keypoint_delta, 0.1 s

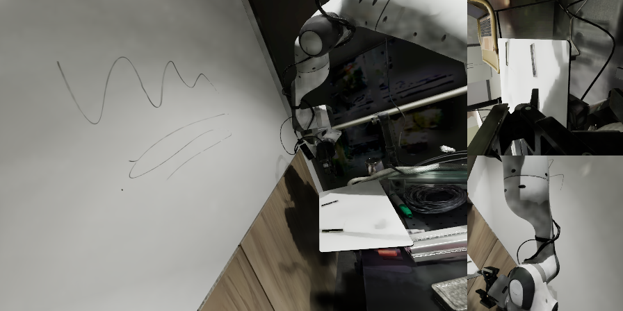R 247 391 733, -42 54 -73, 26 84 47, 75. Camera 462, -9 18 98, 90 43 0

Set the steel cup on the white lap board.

R507444480521554505533533544
